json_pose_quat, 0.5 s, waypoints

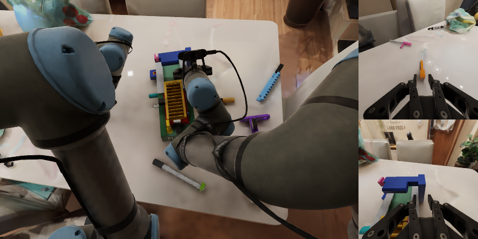R 642 112 102, 80 22 -57, 26 -97 0, 36. L 453 457 37, -56 43 -71, 61 79 0, 36. Camera 84 12 758, 45 15 -88, 16 -98 -8
{"right": {"position": [0.642, 0.112, 0.102], "rotation": [0.063, -0.877, -0.115, -0.462], "gripper": 0.036}, "left": {"position": [0.453, 0.457, 0.037], "rotation": [0.360, -0.297, -0.876, -0.121], "gripper": 0.036}}

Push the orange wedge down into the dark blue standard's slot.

{"right": {"rotation": [0.062, -0.878, -0.116, -0.461]}, "left": {"position": [0.438, 0.469, 0.019]}}
